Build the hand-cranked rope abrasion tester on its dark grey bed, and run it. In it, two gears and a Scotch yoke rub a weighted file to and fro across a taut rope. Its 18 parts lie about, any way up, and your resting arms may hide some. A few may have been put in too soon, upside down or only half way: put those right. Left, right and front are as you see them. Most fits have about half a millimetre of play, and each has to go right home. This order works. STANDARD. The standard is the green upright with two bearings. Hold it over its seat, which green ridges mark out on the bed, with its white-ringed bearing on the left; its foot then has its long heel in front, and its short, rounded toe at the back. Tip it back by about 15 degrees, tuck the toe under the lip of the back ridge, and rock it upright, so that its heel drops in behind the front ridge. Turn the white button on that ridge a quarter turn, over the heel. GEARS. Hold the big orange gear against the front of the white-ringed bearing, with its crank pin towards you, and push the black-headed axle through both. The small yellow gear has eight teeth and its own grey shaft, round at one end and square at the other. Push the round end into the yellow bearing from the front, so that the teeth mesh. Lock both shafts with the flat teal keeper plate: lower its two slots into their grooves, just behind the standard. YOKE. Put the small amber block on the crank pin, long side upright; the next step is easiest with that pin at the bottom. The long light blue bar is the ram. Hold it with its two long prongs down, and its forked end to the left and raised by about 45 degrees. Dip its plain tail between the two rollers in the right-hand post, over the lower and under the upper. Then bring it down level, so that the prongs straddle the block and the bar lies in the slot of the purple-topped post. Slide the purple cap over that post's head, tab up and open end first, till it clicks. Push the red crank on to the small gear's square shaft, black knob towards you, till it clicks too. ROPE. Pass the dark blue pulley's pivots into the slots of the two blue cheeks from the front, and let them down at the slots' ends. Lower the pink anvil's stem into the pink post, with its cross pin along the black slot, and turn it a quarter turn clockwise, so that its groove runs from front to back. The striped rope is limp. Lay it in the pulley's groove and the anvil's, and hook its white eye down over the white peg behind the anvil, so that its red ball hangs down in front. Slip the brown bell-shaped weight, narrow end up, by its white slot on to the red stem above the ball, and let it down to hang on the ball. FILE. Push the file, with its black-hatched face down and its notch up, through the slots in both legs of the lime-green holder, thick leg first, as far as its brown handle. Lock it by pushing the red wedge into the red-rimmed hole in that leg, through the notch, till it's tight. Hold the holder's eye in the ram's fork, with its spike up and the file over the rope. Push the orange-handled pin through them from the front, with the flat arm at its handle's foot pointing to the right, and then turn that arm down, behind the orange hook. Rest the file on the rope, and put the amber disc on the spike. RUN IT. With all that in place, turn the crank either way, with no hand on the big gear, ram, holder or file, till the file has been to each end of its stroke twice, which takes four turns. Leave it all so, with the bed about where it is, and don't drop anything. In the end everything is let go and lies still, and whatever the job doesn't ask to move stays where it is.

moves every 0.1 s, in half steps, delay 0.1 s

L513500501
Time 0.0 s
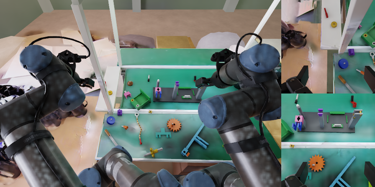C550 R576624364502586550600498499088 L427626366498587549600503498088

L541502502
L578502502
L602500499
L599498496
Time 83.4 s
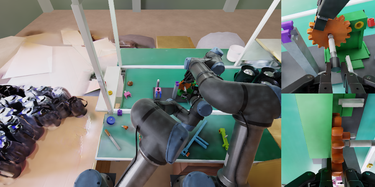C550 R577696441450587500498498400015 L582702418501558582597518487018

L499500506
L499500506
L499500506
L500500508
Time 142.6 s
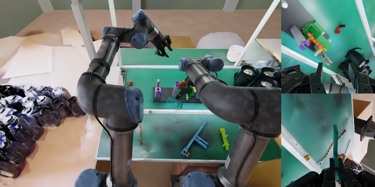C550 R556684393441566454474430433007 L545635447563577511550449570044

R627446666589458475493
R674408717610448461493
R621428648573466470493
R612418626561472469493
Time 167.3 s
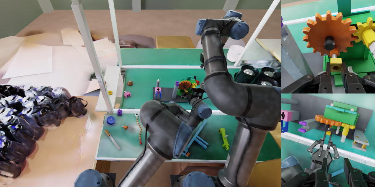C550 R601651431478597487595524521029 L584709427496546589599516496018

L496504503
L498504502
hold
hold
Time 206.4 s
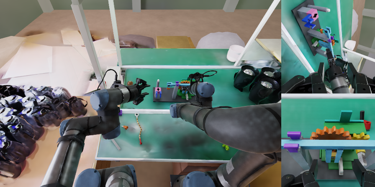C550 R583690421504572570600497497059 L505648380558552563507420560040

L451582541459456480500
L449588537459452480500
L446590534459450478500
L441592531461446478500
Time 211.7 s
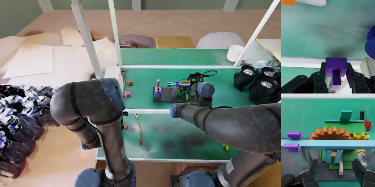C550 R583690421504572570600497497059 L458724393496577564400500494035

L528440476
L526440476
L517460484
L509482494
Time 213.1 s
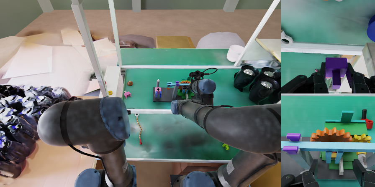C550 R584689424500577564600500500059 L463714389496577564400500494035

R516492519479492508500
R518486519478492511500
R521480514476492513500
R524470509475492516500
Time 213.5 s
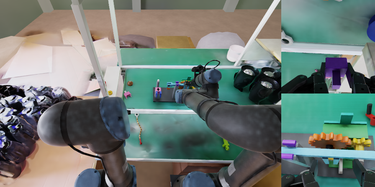C550 R587686427491585552600507505059 L463714389496577564400500494035

R527462503473492518500
R528452496474492520500
R526444488476494521500
R527436484477494525500
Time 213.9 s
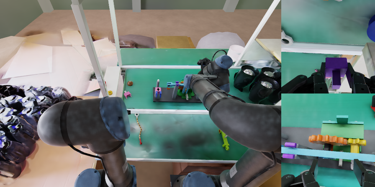C550 R591679426480590539598519507059 L463714389496577564400500494035

R526430478479496525500
R527422474479496527500
R522418469481498526500
R522416469483500528500
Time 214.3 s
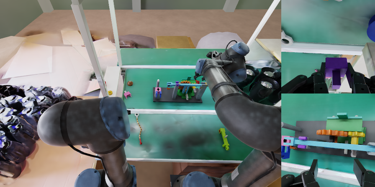C550 R596663421462589525592538506059 L463714389496577564400500494035

R518418468487502525500
R518422468488502523500
R514428470490502520500
R513436475492502518500
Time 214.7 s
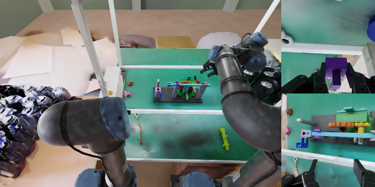C550 R598650416451585520587550502059 L463714389496577564400500494035

R510446480495502515500
R509460484497502513500
R506476489498502509500
R503492495
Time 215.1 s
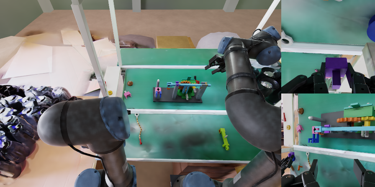C550 R600642413444581518582557499059 L463714389496577564400500494035

hold
hold
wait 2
L508498507
L535490530498500500490
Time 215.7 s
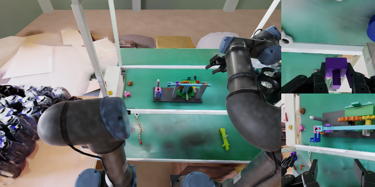C550 R600642413444581518582557499059 L463714389496577564400500494035

L575480556496502499490
L620464577493504497490
L658448579493506497490
L688428569496506499490
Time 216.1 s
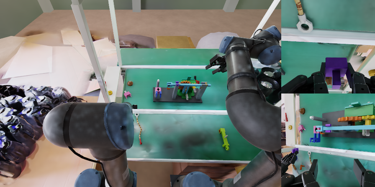C550 R600642413444581518582557499059 L481708401498579561400501496035

L702416548
L695412523498504502490
L664424504
L607448496
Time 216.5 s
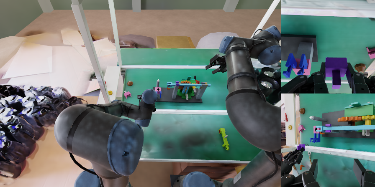C550 R600642413444581518582557499059 L516693407499580561400500499035

L548476496
L510494498
hold
hold
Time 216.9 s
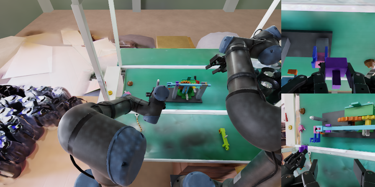C550 R600642413444581518582557499059 L522690407499580561400500499035

hold
L516498509502502500490
L562490534
L623484560502504500490
L672482570502504500490
L690488560502504502490
L676494543504504501490
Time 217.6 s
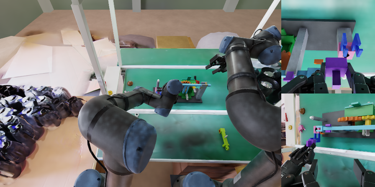C550 R600642413444581518582557499059 L553687419501578562400500502035

L624498525
L559502508
L515502501
hold
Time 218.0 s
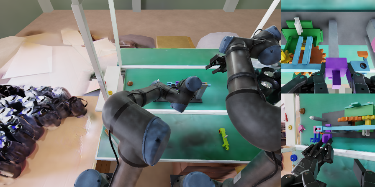C550 R600642413444581518582557499059 L565687421501578563400500503035

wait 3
L500502502
L501502504
L501502506498500498490
L502500508
L502500508498498498490
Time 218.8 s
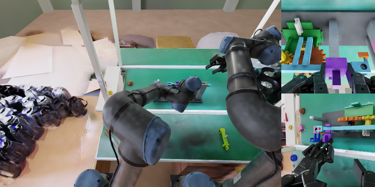C550 R600642413444581518582557499059 L565687421502578562400500503035

L501500506
L499500504
L499500504
L499500504
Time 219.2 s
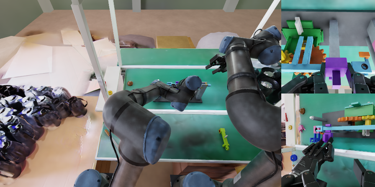C550 R600642413444581518582557499059 L565687422501578562400500502035

L501498506
L501500504
hold
hold
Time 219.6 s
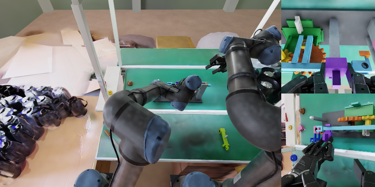C550 R600642413444581518582557499059 L565687423501578562400500502035

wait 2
L500500502
L501500504
L501498506
L499498506
L499498504
hold
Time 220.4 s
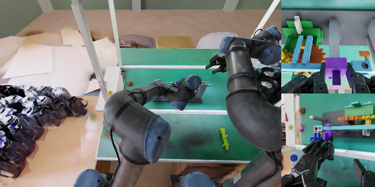C550 R600642413444581518582557499059 L565687424501578562400500502035

hold
hold
L500498500
hold
hold
hold
hold
hold
L498498502
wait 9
L500498500
L500500500
hold
hold
hold
hold
L498500502
hold
hold
hold
hold
hold
L500500500
hold
L500500498
L500498498
L500498500
hold
L500498502
hold
hold
hold
hold
hold
L501500504
L501502504
L499502506
L499502504
L499500506
L501500504
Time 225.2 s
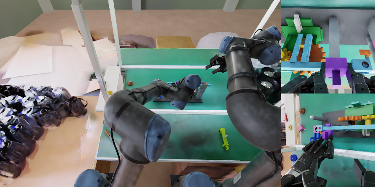C550 R600642413444581518582557499059 L565687425501578562400500502035

L501502506
L501502504
L499502506
L499500504
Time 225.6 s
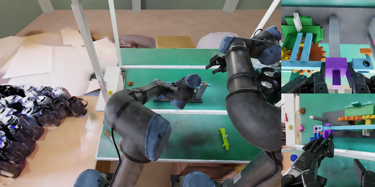C550 R600642413444581518582557499059 L565687426501578562400500502035

L499500506
L501502504
L501502506
L501502504
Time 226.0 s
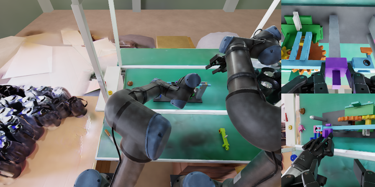C550 R600642413444581518582557499059 L565687427501578562400500502035

L499500506
L499500504
L499502506
L501502506
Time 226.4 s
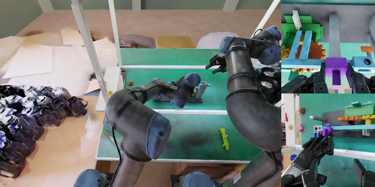C550 R600642413444581518582557499059 L565687427501578562400500502035

L501502506
L501500504
L499500504
L499500506
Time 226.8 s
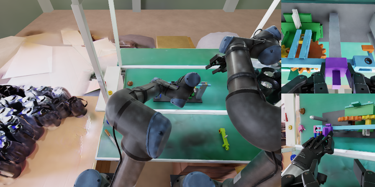C550 R600642413444581518582557499059 L565687429501578562400500502035

L499502506
L501502506
L501502504
L501500506
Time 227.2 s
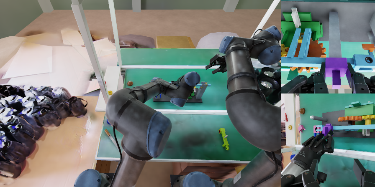C550 R600642413444581518582557499059 L565687429501578562400500502035

L499500504
L499500506
L499502504
L499502506
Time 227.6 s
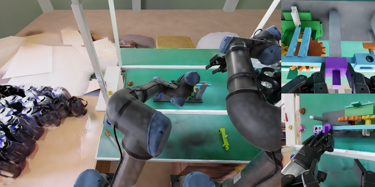C550 R600642413444581518582557499059 L565687430501578562400500502035

L499502506
L499502506
L499502506
L499502506
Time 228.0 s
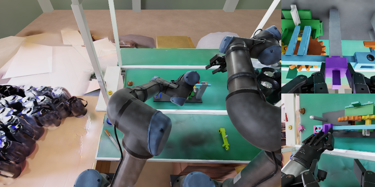C550 R600642413444581518582557499059 L565687432502578562400500502035

L501502504
L500502500
hold
L500500500
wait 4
L500500502
hold
hold
hold
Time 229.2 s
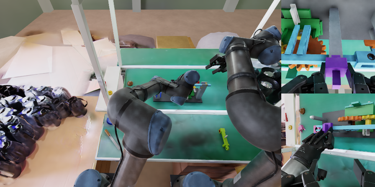C550 R600642413444581518582557499059 L565687432501578562400500502035

hold
L500500502500500500514
L500500502500500500508
L500500502500500500508
hold
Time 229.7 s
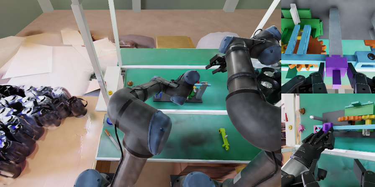C550 R600642413444581518582557499059 L565687432501578562400500502044

hold
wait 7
L500486488
L499472476
L497448458
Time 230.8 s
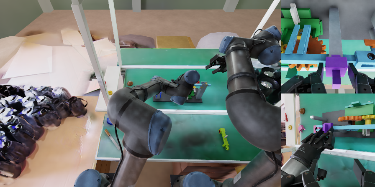C550 R600642413444581518582557499059 L565685430501579562400500502042

L500434449
L500452461
L500478482
L499498496
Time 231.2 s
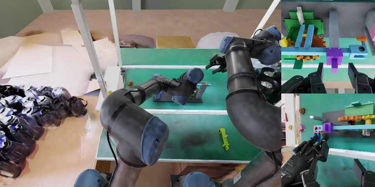C550 R600642413444581518582557499059 L565678425501579562400500502042

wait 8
L496500501500502498500
L484502499499510496500
L463504500497522495500
L444502497498534492500
L432496490502544489500
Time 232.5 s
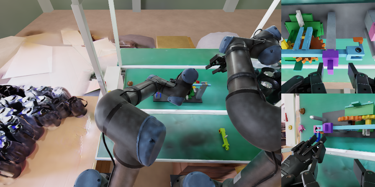C550 R600642413444581518582557499059 L558678424514579560402504517042

L428488478508550488500
L425480465516554487500
L429472454522556487500
L433466443529554490500
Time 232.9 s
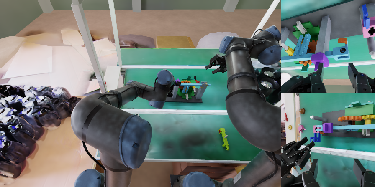C550 R600642413444581518582557499059 L545674417540571558413508549042

L442464439531550491500
L450464439531540493500
L463472449525532495500
L479482466518518498500
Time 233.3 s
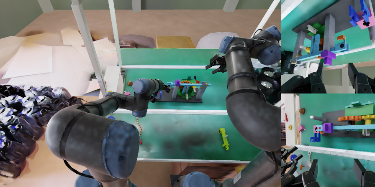C550 R600642413444581518582557499059 L537668406557558558428501570042

L491492486508508500500
L497498496
hold
hold
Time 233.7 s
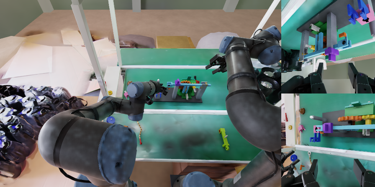C550 R600642413444581518582557499059 L537668405558557558430499571042

hold
R500500502
R503504504496504499500
R506508509492508500500
R507514515487514499500
R509520523485520499500
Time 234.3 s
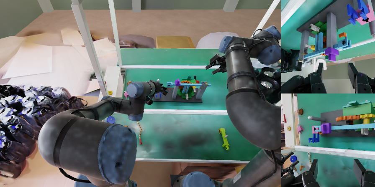C550 R601643414445582517582556491059 L537668405558557558430499571042

R512524528481524498500
R515528532479528498500
R516532536477532499500
R516536538475538497500
